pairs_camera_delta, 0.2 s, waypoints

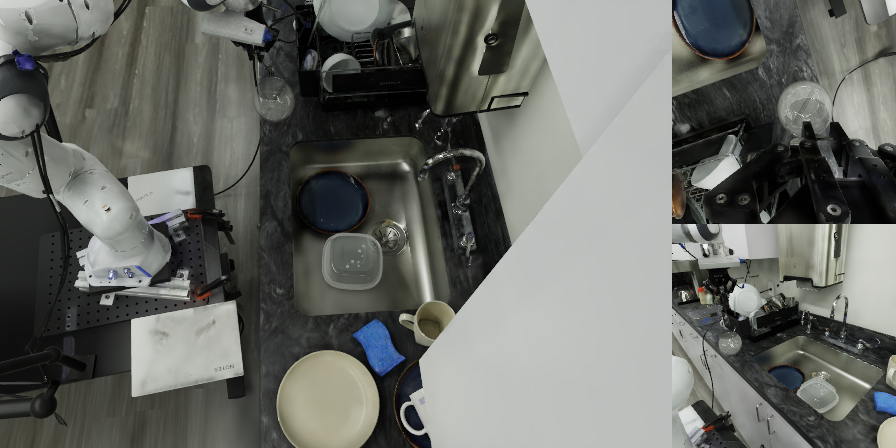R -192 -405 1153, 2 39 92, -97 -23 12, 19. Camera 1152, 1 -45 -89

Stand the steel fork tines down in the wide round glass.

position x=-10 y=+26 z=+8 rotation rx=-0.4 ry=-1.0 rz=-1.0 grip=-19
